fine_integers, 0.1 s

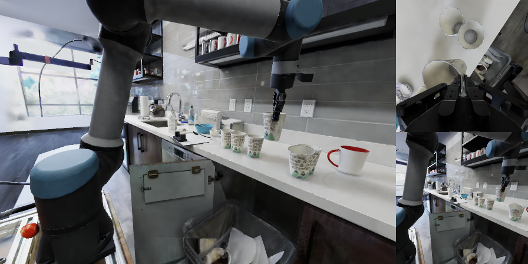R 635 -169 243, 20 12 -97, -84 -48 -24, 7. Camera 26 -426 293, 63 75 -21, 77 -63 3
63453,-16925,24313,-25341,14666,-1740,706

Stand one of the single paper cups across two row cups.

64857,-12387,24026,-25340,14660,-1748,708
